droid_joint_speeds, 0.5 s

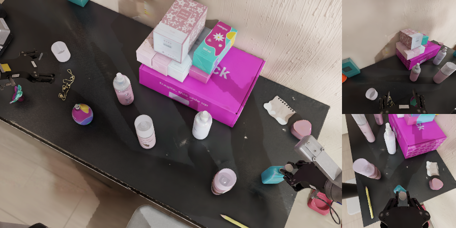R joints 65 69 -66 -108 43 46 49, 421 -160 163, 21 54 -82, 94 -35 1, 20. L joints 42 60 -62 -90 -32 32 -72, 367 535 229, 70 -39 -60, -48 -88 0, 70. Camera 120 31 1030, 32 17 -93, 46 -89 0

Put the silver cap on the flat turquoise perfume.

[-0.01, -0.02, -0.01, 0.01, 0.00, -0.01, -0.02, 1.00, 0.00, 0.00, 0.00, 0.00, 0.00, 0.00, 0.00, 0.00]
